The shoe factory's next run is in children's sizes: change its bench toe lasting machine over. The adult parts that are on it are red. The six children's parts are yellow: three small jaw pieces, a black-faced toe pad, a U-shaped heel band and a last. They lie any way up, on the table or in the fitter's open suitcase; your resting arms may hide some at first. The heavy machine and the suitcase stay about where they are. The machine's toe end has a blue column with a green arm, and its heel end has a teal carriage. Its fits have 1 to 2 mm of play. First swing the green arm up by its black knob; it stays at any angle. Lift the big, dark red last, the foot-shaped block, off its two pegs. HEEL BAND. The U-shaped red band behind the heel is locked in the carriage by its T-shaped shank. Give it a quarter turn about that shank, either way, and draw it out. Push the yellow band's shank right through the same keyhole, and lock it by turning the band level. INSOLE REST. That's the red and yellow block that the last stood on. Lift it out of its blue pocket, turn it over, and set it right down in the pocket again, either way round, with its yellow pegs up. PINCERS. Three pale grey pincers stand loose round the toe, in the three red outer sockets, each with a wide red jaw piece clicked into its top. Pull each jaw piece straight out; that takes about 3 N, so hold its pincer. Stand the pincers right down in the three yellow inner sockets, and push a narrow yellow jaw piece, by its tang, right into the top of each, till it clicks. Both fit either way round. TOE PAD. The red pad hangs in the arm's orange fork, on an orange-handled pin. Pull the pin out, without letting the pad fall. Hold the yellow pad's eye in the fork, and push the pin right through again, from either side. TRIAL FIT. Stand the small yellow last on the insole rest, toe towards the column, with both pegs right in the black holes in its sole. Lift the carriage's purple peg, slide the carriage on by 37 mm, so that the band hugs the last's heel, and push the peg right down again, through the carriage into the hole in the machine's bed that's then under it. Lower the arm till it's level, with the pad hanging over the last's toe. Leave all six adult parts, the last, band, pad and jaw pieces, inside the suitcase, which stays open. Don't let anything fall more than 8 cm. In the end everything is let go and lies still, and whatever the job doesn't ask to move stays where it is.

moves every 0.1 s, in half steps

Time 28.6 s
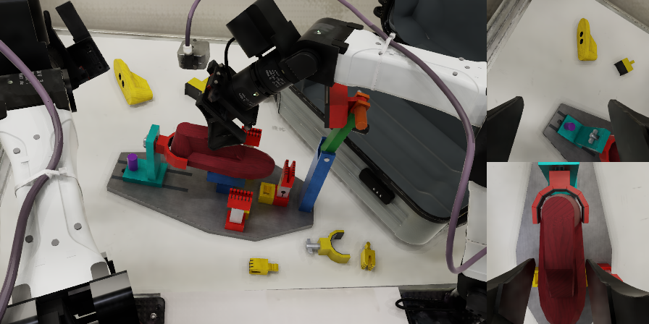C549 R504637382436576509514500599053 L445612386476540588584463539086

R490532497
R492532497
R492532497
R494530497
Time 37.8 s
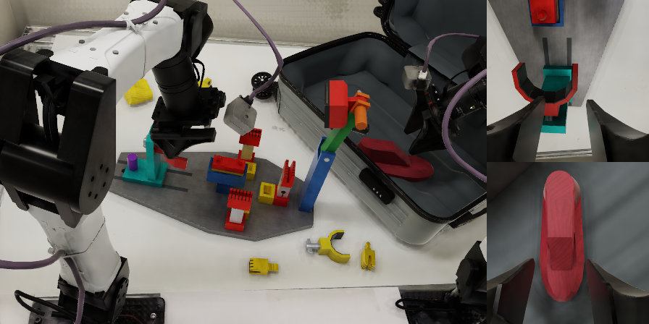C549 R604652403436577504506500600054 L491643376528596500488503401042

L501510480490502501500
L502506486494500501500
L500502488
L501500490
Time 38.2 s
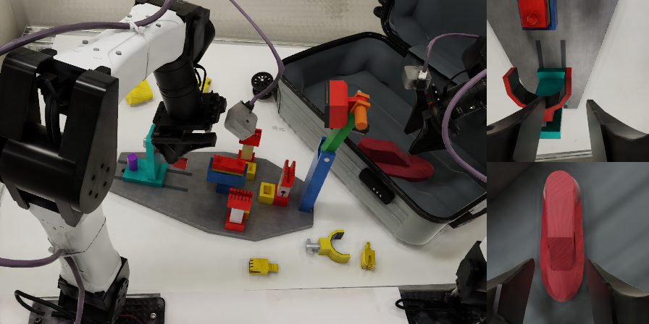C549 R604652403436577504506500600054 L491644374527596497487501401042

L501498494
L502496498
hold
hold
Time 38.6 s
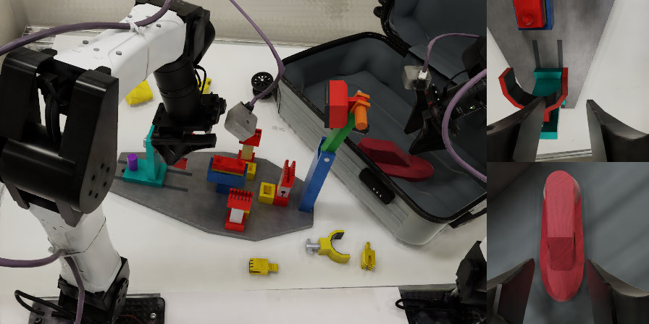C549 R604652403436577504506500600054 L491644374527596496488500401042

hold
L502496502
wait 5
L501506504500500498500
L503516508
L507526509500498498492
L509538509500498500492
L508544503498500500488
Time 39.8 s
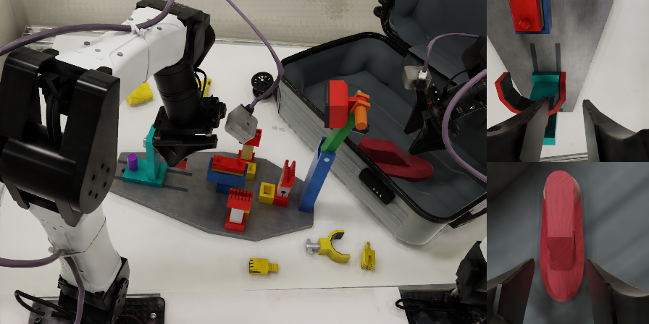C549 R604652403436577504506500600054 L492645373527596495488499401034

L510544499496500503493
L506532503496500503495
L505524505
L501518508
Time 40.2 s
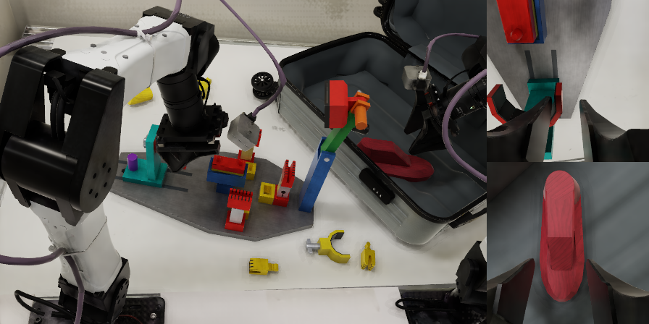C549 R604652403436577504506500600054 L493649372527596494488497401028

L499516508
L499516506
L499516506
L499514506
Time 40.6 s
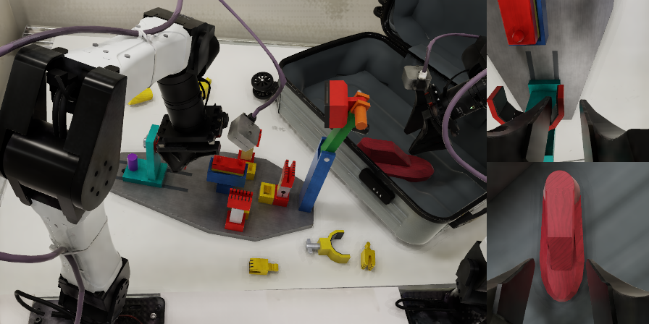C549 R604652403436577504506500600054 L493650373527596493488497401028

L499510504
L498504502500500500472
L498500500502500500472
L496500499500500500482
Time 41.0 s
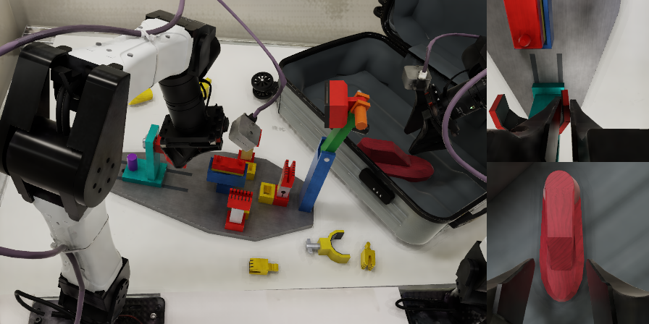C549 R604652404436577504506500600054 L494651374527596495488498401008

L495500495498500502492
L495500495498500502492
L497500494500500502492
L499490506513504492492
L502482518526508482492
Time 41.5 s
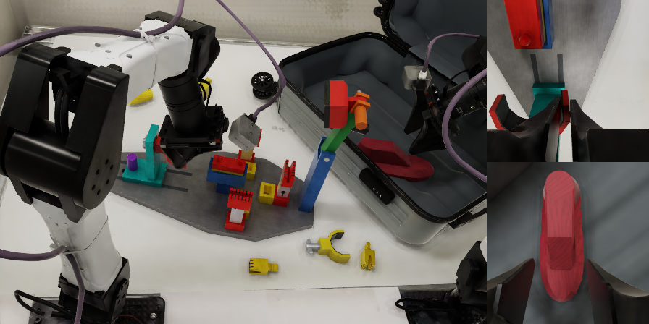C549 R604652404436577504506500600054 L494651374528596496487500401008

L501480522534506481492
L504478528540506479492
L500482534549500488492
L495484541556494495492
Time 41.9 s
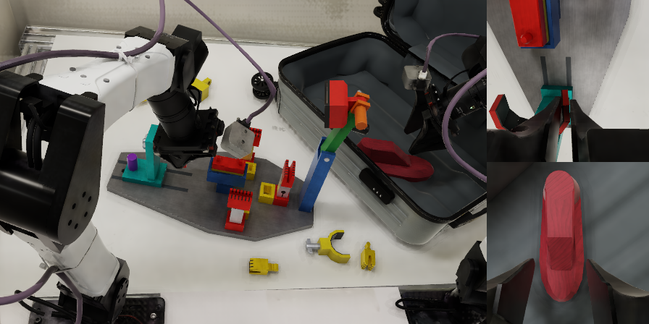C549 R604652404436577504506500600054 L494651374536593507486513402008

L493484541560492498492
L494482543564490498492
L494480543566490497492
L496476545566488495492
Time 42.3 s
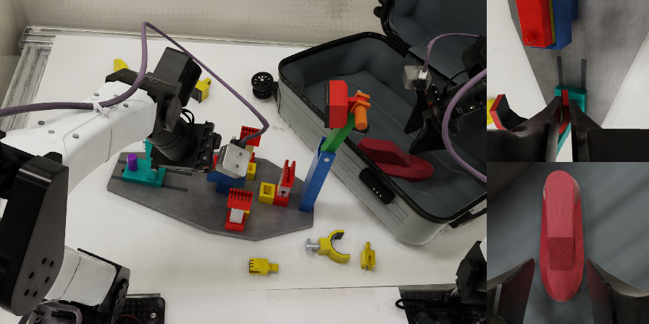C549 R604652404436577504506500600054 L494653374540586532486540410008

L496474543566488493492
L495474541563486492492
L495476537560490494492
L494476533556494497492
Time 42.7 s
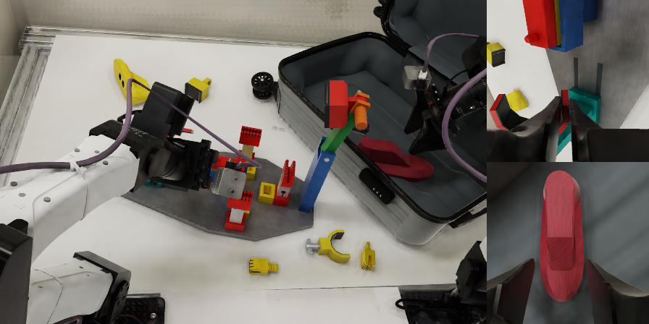C549 R604652404436577504506500600054 L494655376542574552488562423008

L493484523540494501492
L492492513527494503492
L497498506512494498492
L503506504501496494492
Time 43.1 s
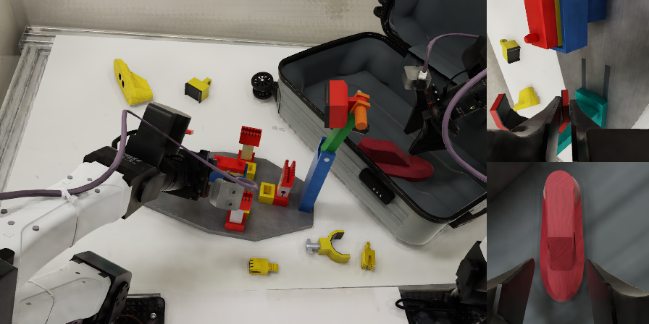C549 R604652403436577504506500600054 L494655376543568560488570430008

L502504502497496494492
L500502502497496496492
L504500501497496496492
L504500501497496496492
L502500502497496496492
L501498504499496496492
